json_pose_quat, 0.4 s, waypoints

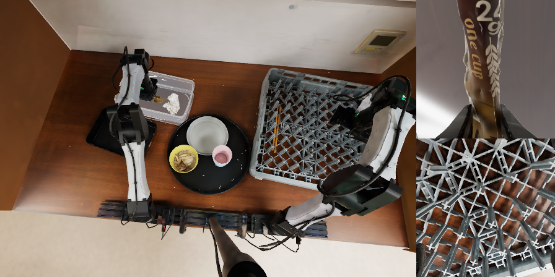R 346 -435 210, 13 -7 -99, -48 -88 0, 93. L 498 324 40, -1 0 -100, 99 -15 -1, 20. Camera 26 31 905, 33 2 -94, 9 -100 1
{"right": {"position": [0.346, -0.435, 0.210], "rotation": [0.019, 0.966, -0.246, 0.074], "gripper": 0.093}, "left": {"position": [0.498, 0.324, 0.040], "rotation": [0.005, -0.758, -0.652, 0.005], "gripper": 0.020}}

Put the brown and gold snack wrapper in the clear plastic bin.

{"right": {"gripper": 0.092}, "left": {"position": [0.501, 0.323, 0.033], "rotation": [0.000, -0.756, -0.655, 0.006], "gripper": 0.042}}
